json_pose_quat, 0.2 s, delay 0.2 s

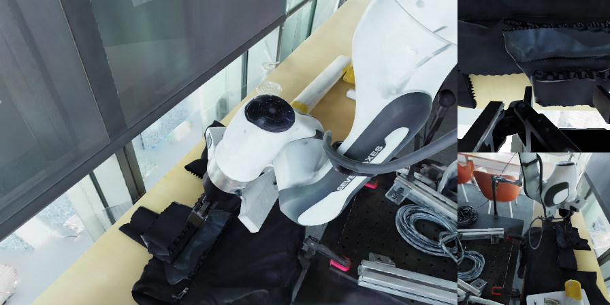R 575 233 168, 39 3 -92, -8 100 0, 67. Camera 298 551 747, 40 -60 -69, -83 -55 0
{"arm": {"position": [0.575, 0.233, 0.168], "rotation": [0.197, -0.037, 0.980, 0.008], "gripper": 0.067}}

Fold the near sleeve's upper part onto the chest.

{"arm": {"position": [0.491, 0.246, 0.163], "rotation": [0.094, -0.036, 0.995, 0.002], "gripper": 0.078}}
